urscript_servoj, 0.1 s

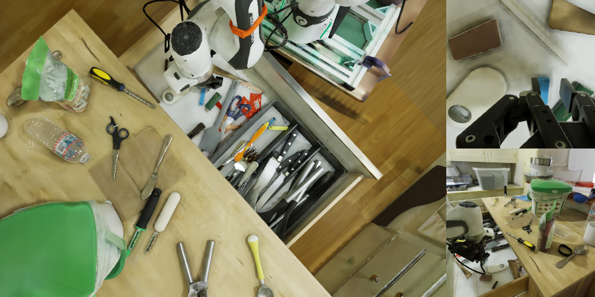R joints -46 21 11 -157 -27 177 -31, 330 -157 -157, 2 5 -100, -37 93 4, 30. Camera 495 23 771, -3 -2 -100, -53 85 0
servoj([-0.8060, 0.3716, 0.1994, -2.7400, -0.4735, 3.0920, -0.5368])
rq_move(168)

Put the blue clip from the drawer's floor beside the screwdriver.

servoj([-0.7482, 0.4491, 0.1346, -2.7039, -0.4936, 3.1539, -0.5336])
